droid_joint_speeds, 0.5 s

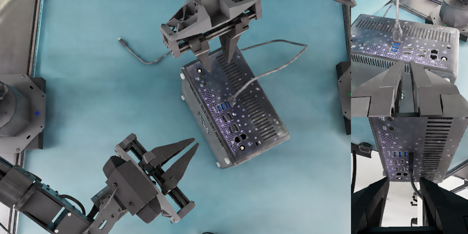R joints -14 27 -40 29 120 59, 12 -40 294, -47 -18 -86, 42 -90 -4, 30. L joints -41 11 13 -100 -75 69, -128 13 274, 61 -75 -25, -78 -63 1, 5. Camera -185 24 793, 20 2 -98, -4 -100 -3

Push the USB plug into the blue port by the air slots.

done
